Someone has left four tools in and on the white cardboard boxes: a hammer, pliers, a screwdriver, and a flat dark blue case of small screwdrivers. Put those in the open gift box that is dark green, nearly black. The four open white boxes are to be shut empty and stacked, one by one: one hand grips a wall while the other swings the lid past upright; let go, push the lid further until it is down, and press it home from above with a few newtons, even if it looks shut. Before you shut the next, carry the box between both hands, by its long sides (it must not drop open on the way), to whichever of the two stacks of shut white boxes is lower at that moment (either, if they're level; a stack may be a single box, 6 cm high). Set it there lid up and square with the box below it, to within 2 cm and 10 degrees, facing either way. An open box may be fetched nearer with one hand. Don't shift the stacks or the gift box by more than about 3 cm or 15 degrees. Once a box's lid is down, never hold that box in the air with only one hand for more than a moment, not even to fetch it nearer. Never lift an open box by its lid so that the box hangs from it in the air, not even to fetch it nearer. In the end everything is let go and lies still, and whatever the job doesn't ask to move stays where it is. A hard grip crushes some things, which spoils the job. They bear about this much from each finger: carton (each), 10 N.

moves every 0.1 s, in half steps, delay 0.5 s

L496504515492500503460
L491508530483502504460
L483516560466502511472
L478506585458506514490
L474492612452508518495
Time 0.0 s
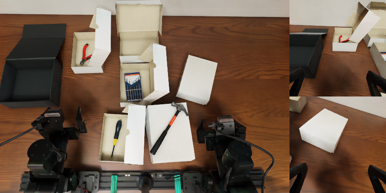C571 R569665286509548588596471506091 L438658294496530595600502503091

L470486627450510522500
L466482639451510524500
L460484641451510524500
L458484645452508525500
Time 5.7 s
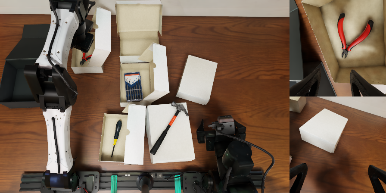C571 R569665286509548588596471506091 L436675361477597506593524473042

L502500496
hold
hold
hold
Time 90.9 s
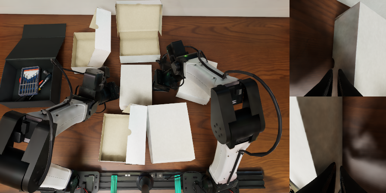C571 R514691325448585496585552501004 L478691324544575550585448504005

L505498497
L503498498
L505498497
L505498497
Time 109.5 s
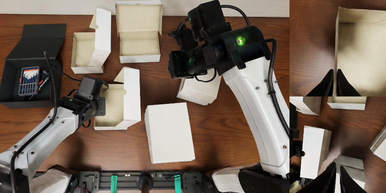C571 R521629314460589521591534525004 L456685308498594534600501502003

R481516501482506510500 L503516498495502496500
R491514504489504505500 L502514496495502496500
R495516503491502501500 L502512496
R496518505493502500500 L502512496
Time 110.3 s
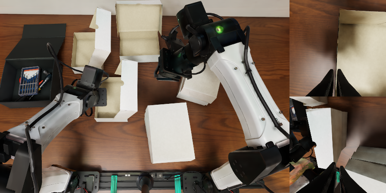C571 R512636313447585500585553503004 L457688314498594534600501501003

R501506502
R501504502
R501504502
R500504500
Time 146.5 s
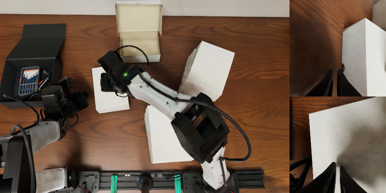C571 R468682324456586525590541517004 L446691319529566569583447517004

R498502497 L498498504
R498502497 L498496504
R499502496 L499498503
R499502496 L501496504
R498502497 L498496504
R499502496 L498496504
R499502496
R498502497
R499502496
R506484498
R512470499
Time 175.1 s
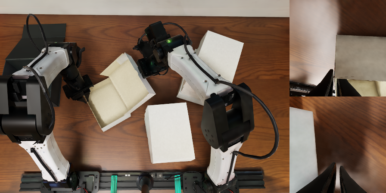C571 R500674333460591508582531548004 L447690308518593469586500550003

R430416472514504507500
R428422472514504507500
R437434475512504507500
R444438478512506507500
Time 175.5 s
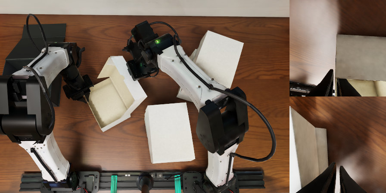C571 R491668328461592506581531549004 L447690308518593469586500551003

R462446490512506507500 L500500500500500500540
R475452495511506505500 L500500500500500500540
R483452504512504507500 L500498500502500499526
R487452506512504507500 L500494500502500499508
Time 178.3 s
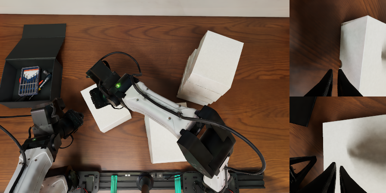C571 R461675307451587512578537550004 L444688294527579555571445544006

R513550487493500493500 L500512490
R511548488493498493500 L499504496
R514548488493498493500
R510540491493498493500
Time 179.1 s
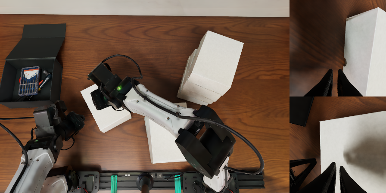C571 R462678306451586512579538549004 L444691293526580553572447545006

R500506500
R500506500
R500506500
R500506500
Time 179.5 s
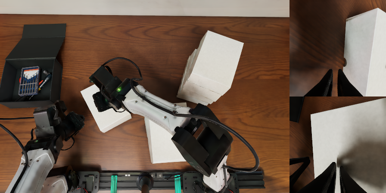C571 R463682305453588510579537548004 L444691293526580554572447545006

R500504500
R502504499
R500504500
R499504498
R499506498
R499510498
R500510500
R502510499
R503510498
R503510498
R503510498
R503510498
R503510498
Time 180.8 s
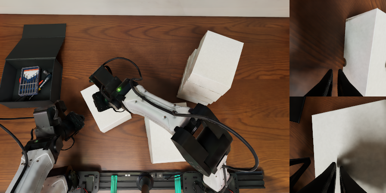C571 R462682305452587510579537549004 L444691293526580554572447545006

R503510498
R504494499
R506480501
R536468517496500505500
R561456533492500510500
R601456553491502518500
R631454568495504521500
R618474560499502520500 L502500499
R589494549503496519500 L503500501
R542526520506492513500 L508502504500502500500
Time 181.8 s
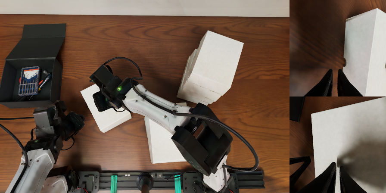C571 R463682305451587507578540547004 L444691293526580554572447545006

R513550501506490508500 L510502508500504500500
R492548488504492502500 L517504510
R488550475499492496500 L519504511
R483544464494494492500 L523502516
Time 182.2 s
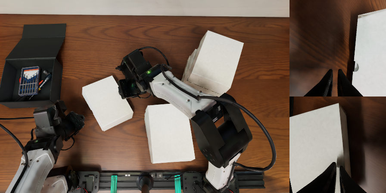C571 R484683317443582503577551538003 L445691293526580554572447544006

R475534456494494492500 L522500519496494498500
R476502475 L518498519496492498500
R479480497507502500500 L512494521497492499500
R491480504507504500500 L505490521500492500500
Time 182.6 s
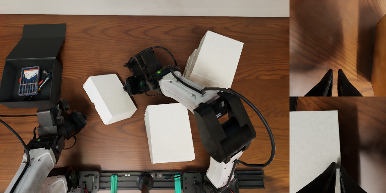C571 R485686321437578507573555542004 L448691294528579554574447540006

R494480506507502500500 L498486523503492501500
R496480505507502500500 L497482524504494499500
R496480505507502500500 L496484522504496499500
R497480507507502500500 L497484521
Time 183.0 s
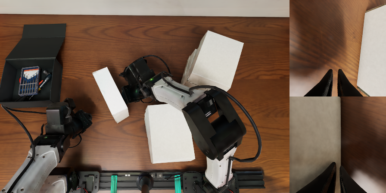C571 R481693314440580500573554542004 L452692294528581551574448542006

R497478507507502500500 L497484521
R497478507 L498486518
R496478505 L499490513
R498478504 L499496506
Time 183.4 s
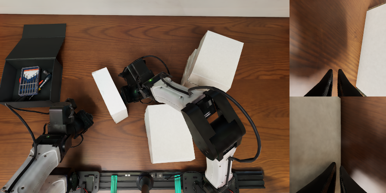C571 R481693314440580501573554541004 L452693294527582551574448543006

R498478504
R498482504
R498490504
hold
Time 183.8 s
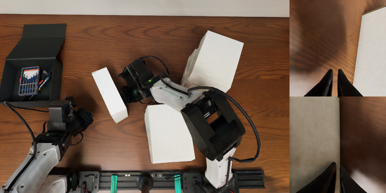C571 R481694314442581502574553541004 L452691297527581553573447543006

hold
hold
R497500499 L502500503
R495500496 L505500504
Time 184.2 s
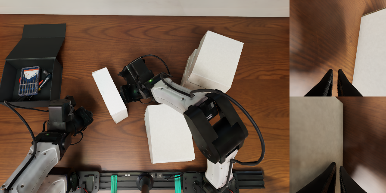C571 R481691314441580504574553542004 L452691297527581553573447543006

R495500496 L504500502
R496500498 L504500499
hold
hold
hold
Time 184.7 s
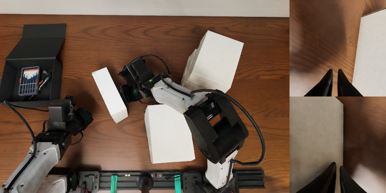C571 R481691314441580504574553542004 L452691297527580553573447543006

hold
hold
R496500498 L503500501
R493500497 L505500504
R494500499 L504500502
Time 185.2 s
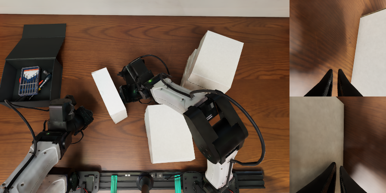C571 R480691314441580504574553542004 L452691297527580553573447543006

R497500499
hold
hold
R497500499 L504500502
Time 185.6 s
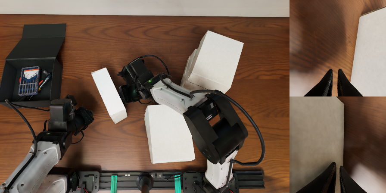C571 R480691314441580504574553542004 L453691297527581553573447543006

R494500499 L505500504
R494500499 L504500502
hold
hold
hold
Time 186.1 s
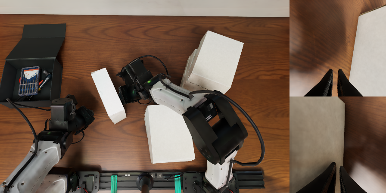C571 R479691313441580504574553542004 L453691298527581553573447543006

hold
R497500499 L504500502
R494500499 L505500504
R494500499 L505500504
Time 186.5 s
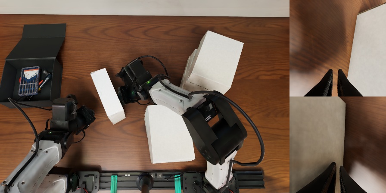C571 R479691313441580504574553542004 L453691298527581553573447543006

R497500499
hold
hold
hold
R510500508500502500500 L501502504501502497500
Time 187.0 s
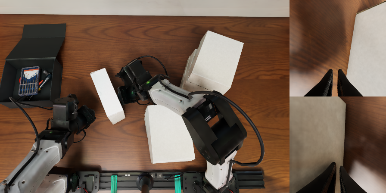C571 R478691313441580504574553542004 L454691298527580553573447543006

R520498515500506500500 L503504508504502495500
R542490527500512500500 L506508513505506489500
R562482538499516498500 L509514513504512485500
R576458545502518496500 L510524508502514482500
R578440541503514493500 L513524505503518479500
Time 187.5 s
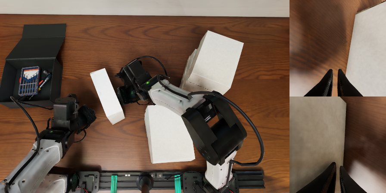C571 R478691313441580504574553542004 L454691299527580553573447543006

R568416541508506490500 L521522503502518482500
R559398547512500489500 L525522498500518483500
R544402547516496492500 L532516498498514487500
R536416543518496495500 L538512499496508491500
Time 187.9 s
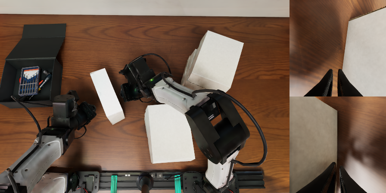C571 R483689317441581507576552538004 L455691304530576557571442539006

R526450528514496495500 L541506504497506492500
R518474517509496496500 L541502511497502495500
R514484510505498497500 L535502513
R513486508 L533502514
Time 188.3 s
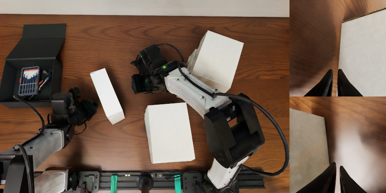C571 R494676322447585509582547533004 L457694308540571557569435532006

R511486509 L532504515
R510488508 L530506516
R510488508 L530506516
R506490506 L530504516
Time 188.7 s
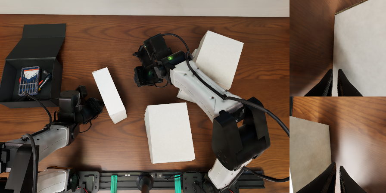C571 R496672324449585511582545536004 L464694309544570556568433530006

R502492503 L527504515
R500494500 L525504515
L513504508
L503504501
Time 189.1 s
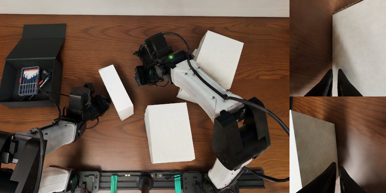C571 R497671325449585512582544536004 L470694312545570555568433530006

L479500490
L462494480
L444480468
L434466460
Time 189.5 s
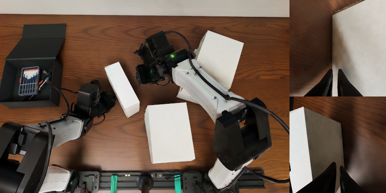C571 R497670326449585513582544537004 L475694315544570555568433530006

L441456455502506499500
L452448458502510499500
L468456464502510499500
L480460477505510497500
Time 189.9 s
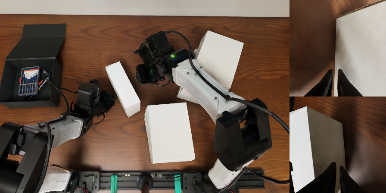C571 R497670326449585513582544537004 L471692315542571556567434533006

L491470490505510497500
L498478497505508497500
L502484499506506498500
L501490497505504497500
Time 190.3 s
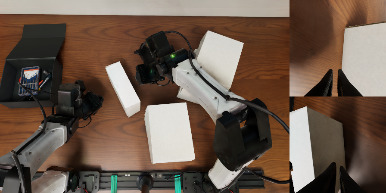C571 R497670326449585513582544537004 L462685310541573555567435536006

L501490497503504498500
L499492496
L499494496
L501496497
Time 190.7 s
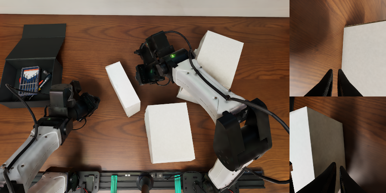C571 R497670326449585513582544537004 L460682309542572555568435534006

hold
hold
hold
hold
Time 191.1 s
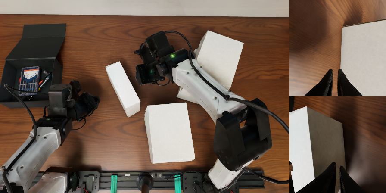C571 R497670326449585513582544537004 L460681309543571556568434532006

R492502496500498500500
R486502493500494500500
R472500487500492500500
R459498482500488500500
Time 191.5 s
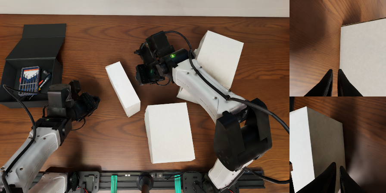C571 R497670326449585513582544537004 L461681308544571555568433531006

R445494477500488500500
R442486479501492502500
R441482484
R442480486
R444482489
R447484490
R451488492
R454490493
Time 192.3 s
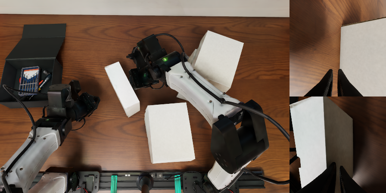C571 R490669320449585509580544542004 L461681308544571555568433531006

R456492496
R458494499
R467496505
R472496509
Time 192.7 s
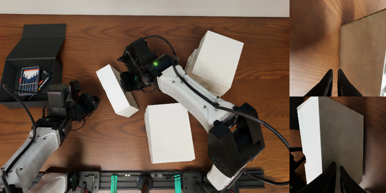C571 R484668317449585509580544542004 L461681308544571555568433531006

R480498513 L498502497
R480496513504500499500 L495504496
R484492516505498497500 L491510490500494500500
R490490517506498494500 L488518479500492500500
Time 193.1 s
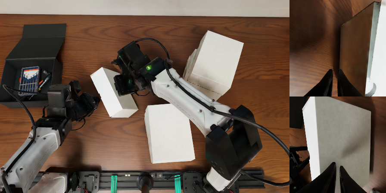C571 R480667314449585509580544541004 L461681308544571555568433531006

R496492515506498491500 L484530472498490501500
R498494516508498490500 L477540470496490501500
R497498517507496493500 L475546474496492501500
R493500514506496494500 L476548475496496501500
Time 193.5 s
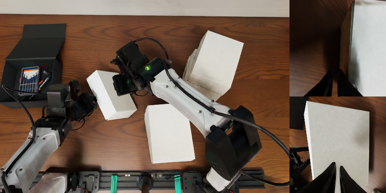C571 R479665315449585510580543541004 L460680309544570556567433531006

R492502513505496497500 L480550475
R489504512505496497500 L484556472493502500500
R490506509503496498500 L490560471493504500500
R488506511 L494558470493506497500
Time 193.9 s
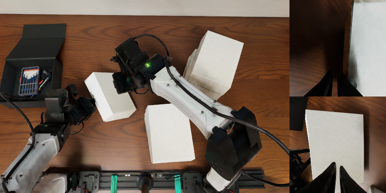C571 R481663315452587512582540541004 L457683306541569559566432534006

R488506511 L498550472493508497500
R490508507 L501542473493508497500
R494510502 L502530474494508499500
R496506501 L498524472494506499500
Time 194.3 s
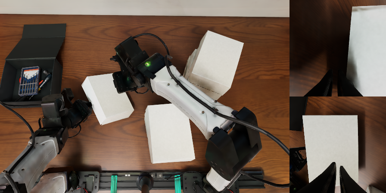C571 R481663316453587512582539541004 L453687305538569561565433535006

R494500499 L491520470494506499500
R497500499 L488522467493506497500
L488516467494506499500
L490512468497508499500
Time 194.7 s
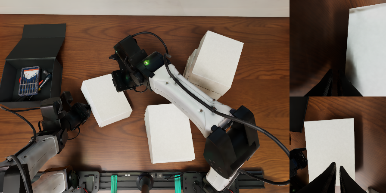C571 R480663317453588512582538542004 L450693304539569561565433535006

L490502471496508505500
L489496473495510511500
L489486481494508516500
L482476495497508524500
